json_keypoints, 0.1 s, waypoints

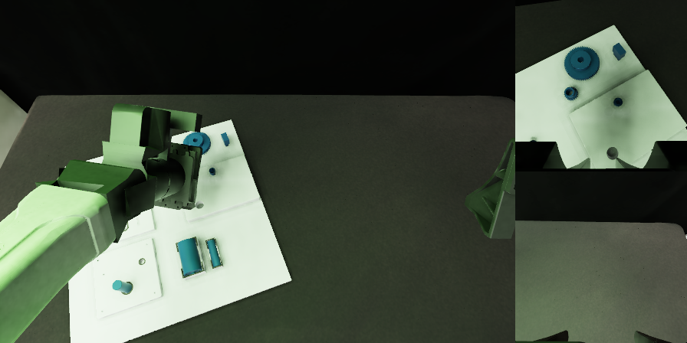R 336 -253 232, 73 -1 -68, -1 -100 1, 74. L 418 179 72, 55 -10 -83, -18 -98 0, 28. Camera 201 32 567, 47 3 -88, 1 -100 -2
{"right": {"points": [247.4, -251.5, 313.3, 335.9, -205.5, 231.7, 335.3, -299.5, 232.2]}, "left": {"points": [352.4, 191.0, 172.1, 413.7, 155.1, 72.4, 422.3, 202.7, 72.3]}}

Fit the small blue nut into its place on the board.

{"right": {"points": [247.4, -251.5, 313.0, 335.8, -205.5, 231.2, 335.1, -299.5, 231.8]}, "left": {"points": [380.3, 173.9, 169.4, 445.0, 135.6, 72.7, 454.8, 183.2, 72.6]}}
